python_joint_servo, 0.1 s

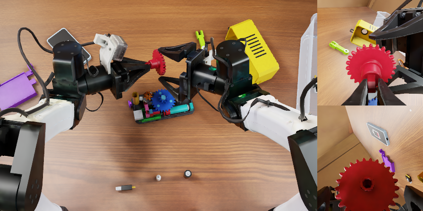R joints 22 99 44 29 -38 102, 370 8 143, 44 83 -34, -58 -3 -81, 74. L joints -9 100 40 34 57 -4, 365 53 143, 37 -90 -24, -78 -44 44, 8. Camera 19 35 906, 31 -2 -95, -1 -100 1
right.servo_j([0.376, 1.731, 0.770, 0.509, -0.656, 1.788])
right.gripper.move(0.074)
left.servo_j([-0.161, 1.742, 0.695, 0.587, 0.994, -0.069])
left.gripper.move(0.008)

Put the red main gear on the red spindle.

right.servo_j([0.333, 1.681, 0.737, 0.484, -0.684, 1.758])
left.servo_j([-0.160, 1.741, 0.699, 0.585, 0.999, -0.061])
left.gripper.move(0.000)
